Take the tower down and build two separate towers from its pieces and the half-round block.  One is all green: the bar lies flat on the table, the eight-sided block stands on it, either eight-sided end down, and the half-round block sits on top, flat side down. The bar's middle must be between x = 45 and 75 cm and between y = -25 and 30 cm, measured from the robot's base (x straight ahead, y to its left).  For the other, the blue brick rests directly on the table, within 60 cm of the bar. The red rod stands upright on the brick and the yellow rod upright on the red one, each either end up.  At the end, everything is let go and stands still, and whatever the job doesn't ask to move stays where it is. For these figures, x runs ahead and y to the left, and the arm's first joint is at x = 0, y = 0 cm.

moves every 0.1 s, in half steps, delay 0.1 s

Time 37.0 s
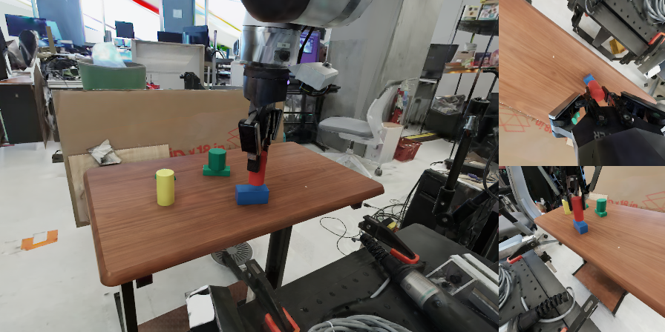C524 R508555360501600501462501407030e563411293

R490514502
R491512504
R491510504
R491508504
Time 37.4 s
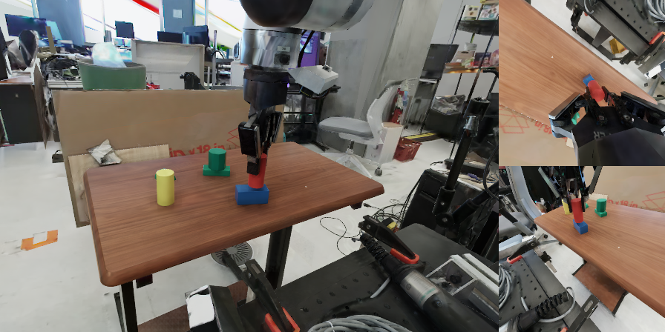C524 R507556360501600501462501408030e562411293

R491508504
R491508504
R491506504
R491504504
R493500504
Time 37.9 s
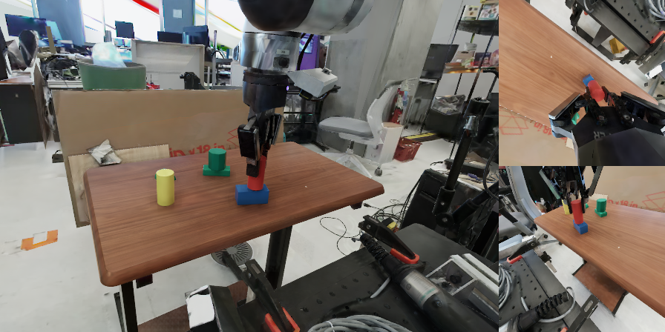C524 R507557360501600501462501408030e562412294

R493498504
R496498501
hold
hold
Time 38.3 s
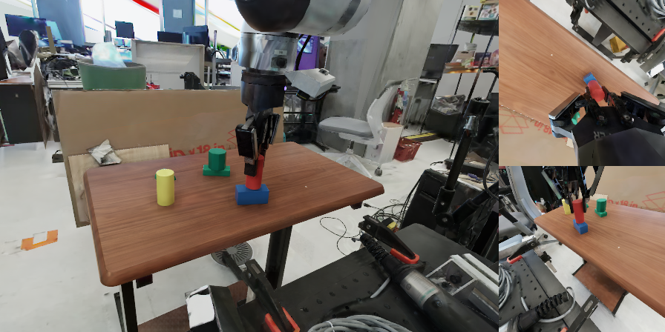C524 R506557361500600501462501408030e562412295

R499500496
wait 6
R501502498
R501506498
R501506498
R502504500
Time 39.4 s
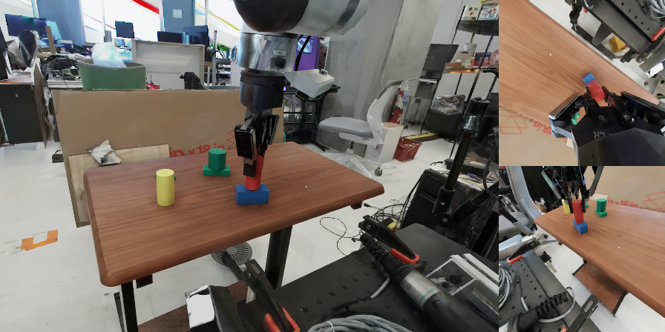C524 R506557360500600500461500408030e561412295

R502502500500500500524
R500500502500500500524
R500484502500500500524
R500470502500500500516
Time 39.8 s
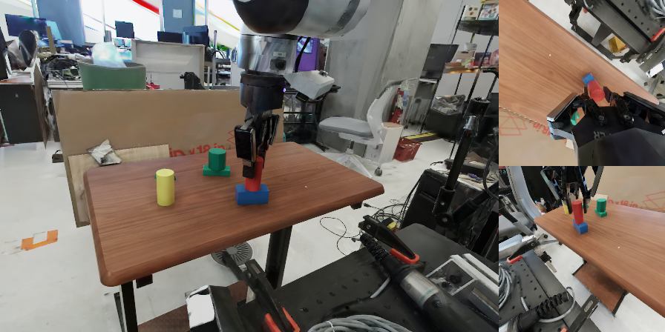C524 R506557360500600500461500408043e561412295

R500444500500500500517
R502422500500500500510
R486416495500504500509
R469422491502508500500
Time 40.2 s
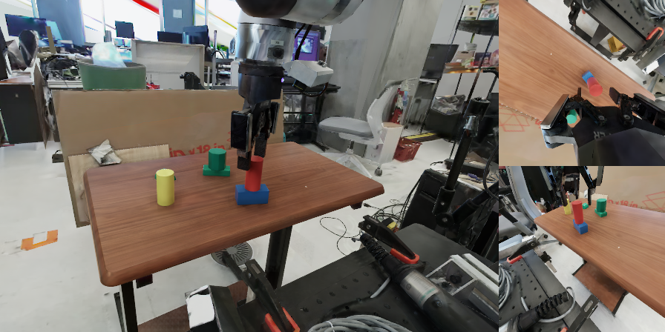C524 R505552360500600499460499408065e562411293

R432444481502518500500
R399466474500526500500
R370490471500532498500
R354506473500534498500
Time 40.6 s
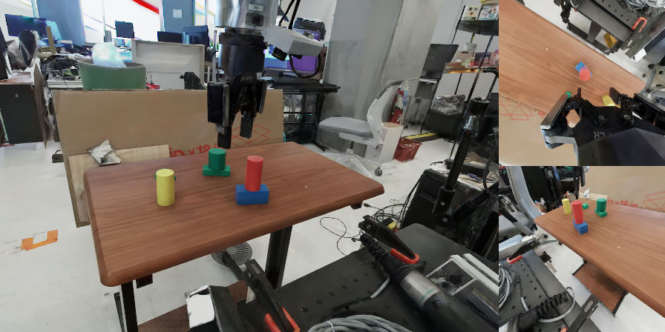C524 R494544357499600500452500412065e562410289

R360524481500532498500
R375536492501528496500
R409542505501520496500
R435542513501514496500
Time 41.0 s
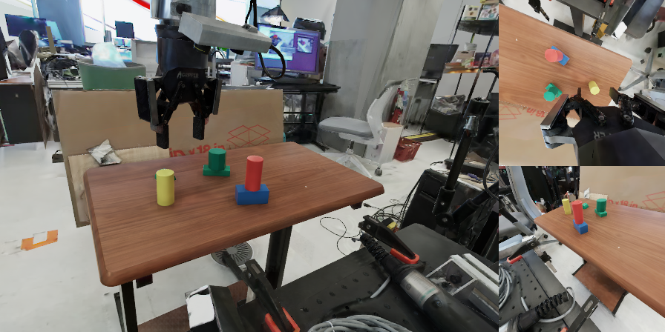C524 R473545351498600499440498420065e554414292

R467530518503508495500
R489518521503504495500
R501506520505502495500
R506500517505500495500
